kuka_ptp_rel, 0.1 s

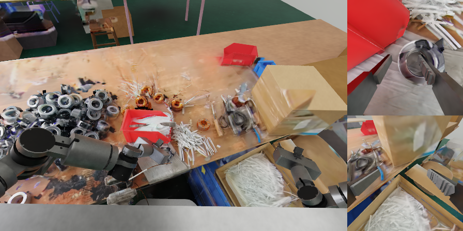R joints 145 -38 -44 103 -22 -84 -32, 425 -564 123, 78 -40 -48, -45 -89 0, 78. L joints 27 100 41 -59 -36 33 -82, 447 34 37, 43 -31 -85, -59 -81 -1, 43. Torso joints 10. Base. Camera 80 -2 809, 60 -3 -80, 1 -100 4

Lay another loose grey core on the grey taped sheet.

L: PTP_REL {A1 -0.63, A2 -5.52, A3 -2.86, A4 -7.44, A5 8.38, A6 0.58, A7 -4.09}
L: GRIP(41.4)
SET_base({forward 0.1, left -0.4, turn_left -0.14})
